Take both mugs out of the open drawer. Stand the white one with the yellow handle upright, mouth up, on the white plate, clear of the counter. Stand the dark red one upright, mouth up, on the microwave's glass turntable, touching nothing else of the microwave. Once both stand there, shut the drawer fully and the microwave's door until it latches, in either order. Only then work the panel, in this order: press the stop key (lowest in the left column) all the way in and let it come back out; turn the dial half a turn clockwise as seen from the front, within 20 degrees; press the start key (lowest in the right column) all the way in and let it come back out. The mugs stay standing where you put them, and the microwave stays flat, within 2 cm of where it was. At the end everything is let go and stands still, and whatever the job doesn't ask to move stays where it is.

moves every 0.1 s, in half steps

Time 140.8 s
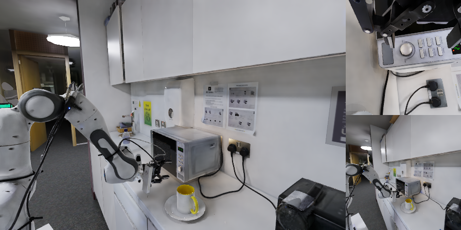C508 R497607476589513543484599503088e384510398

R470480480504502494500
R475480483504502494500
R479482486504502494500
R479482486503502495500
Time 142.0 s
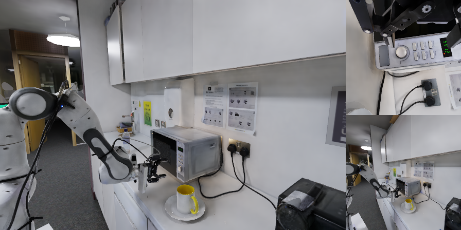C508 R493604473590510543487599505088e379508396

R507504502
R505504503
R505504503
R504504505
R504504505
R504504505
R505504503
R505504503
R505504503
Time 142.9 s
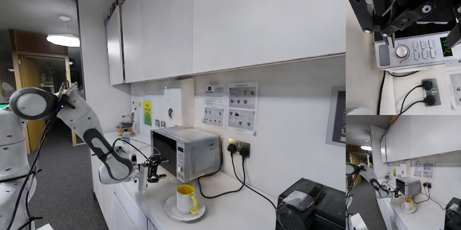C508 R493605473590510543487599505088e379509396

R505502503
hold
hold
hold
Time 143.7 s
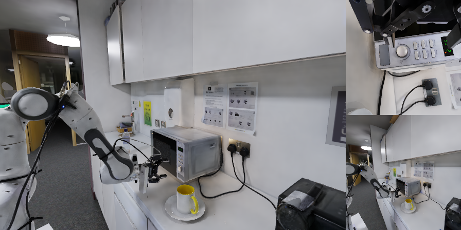C508 R494605473590510543487599505088e380509397

hold
hold
hold
hold
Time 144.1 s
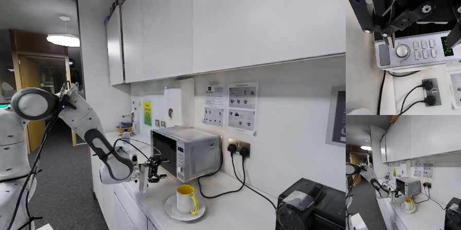C508 R494605473590510543487599505088e380509397

hold
hold
hold
hold
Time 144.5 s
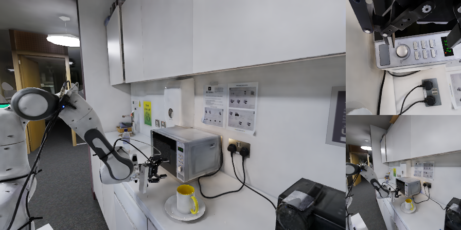C508 R494605473590510543487599505088e380509397

done
